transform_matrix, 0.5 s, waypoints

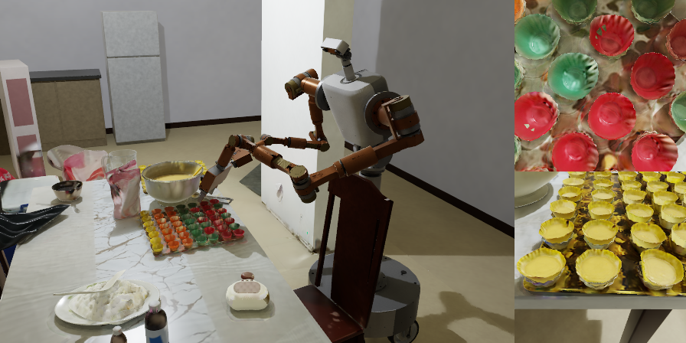R 431 -464 85, 93 -1 -36, -1 -100 2, 84. L 611 -46 110, 34 -32 -88, -68 -74 0, 84. Camera 1016 1677 857, -32 -88 -34, -94 34 0
right matrix: 0.359 -0.005 0.933 0.431 0.020 -1.000 -0.013 -0.464 0.933 0.023 -0.359 0.085; gripper: 0.084
left matrix: 0.652 -0.676 0.345 0.611 -0.597 -0.737 -0.316 -0.046 0.468 0.000 -0.884 0.110; gripper: 0.084

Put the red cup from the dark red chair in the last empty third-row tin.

right matrix: 0.359 -0.006 0.933 0.431 0.019 -1.000 -0.014 -0.466 0.933 0.023 -0.359 0.084; gripper: 0.083
left matrix: 0.649 -0.678 0.344 0.554 -0.599 -0.735 -0.319 0.053 0.469 0.001 -0.883 0.157
